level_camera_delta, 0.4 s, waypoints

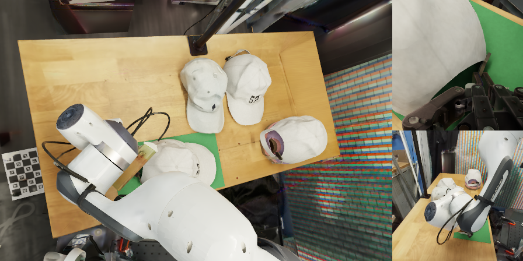R 140 862 -25, 53 76 -37, -67 10 -74, 4. Camera 886, 37 92 13, 93 -38 0

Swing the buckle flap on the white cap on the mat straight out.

R497499494499459503496
